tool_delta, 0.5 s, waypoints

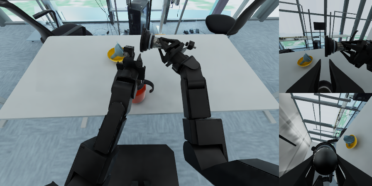R 98 292 424, -62 -13 78, 5 98 21, 41. L -7 293 344, 23 0 97, 97 -1 -23, 22. Base. Camera 576, 1 86 50, 100 -1 0

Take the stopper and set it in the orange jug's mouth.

R501499500500500500459 L505507549496501502501 B500500500
